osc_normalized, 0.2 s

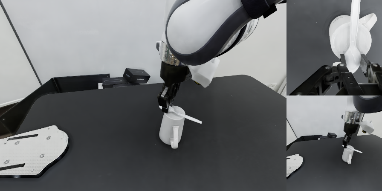R 593 274 143, 0 0 -100, -70 71 1, 30. Camera 271 448 463, 76 -21 -61, -25 -97 2

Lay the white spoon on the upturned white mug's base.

[-0.001, 0.000, 0.003, 0.000, 0.000, 0.000, 1.00]
